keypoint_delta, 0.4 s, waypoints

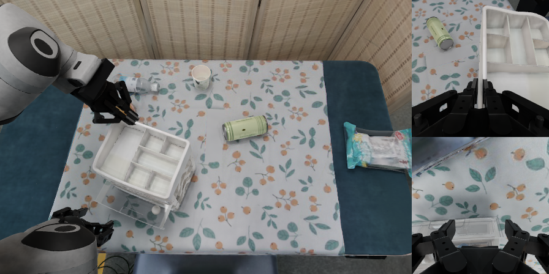R -298 731 75, 11 92 37, -91 -6 41, 72. L -202 613 316, 55 81 -22, -36 0 -93, 8. Camera 862, -1 92 39, 100 1 0

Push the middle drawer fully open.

R556468538456507486531515450 L500500500503500506498500493
